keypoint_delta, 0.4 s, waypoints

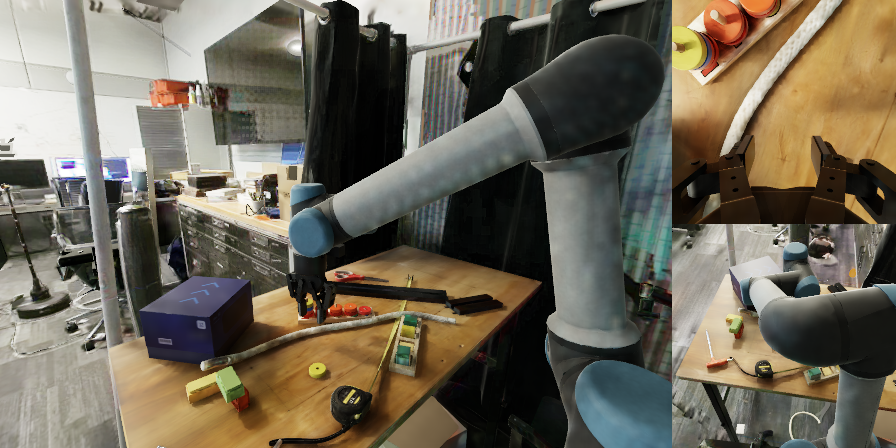R -61 374 644, 0 100 -1, 82 -1 -58, 47. Camera 461, 0 24 97, 100 1 0

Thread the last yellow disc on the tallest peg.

R519514400502500500494501503
